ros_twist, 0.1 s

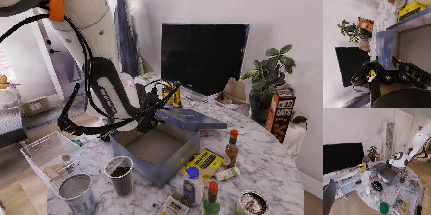R 663 14 183, 84 -21 -50, -50 4 -86, 54. Camera 160 -420 578, 66 59 -47, 64 -77 -7

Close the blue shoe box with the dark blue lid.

twist: {linear: {x: 0.027, y: -0.008, z: -0.020}, angular: {x: 0.00, y: 0.00, z: 0.00}}
gripper: {position: 0.054}
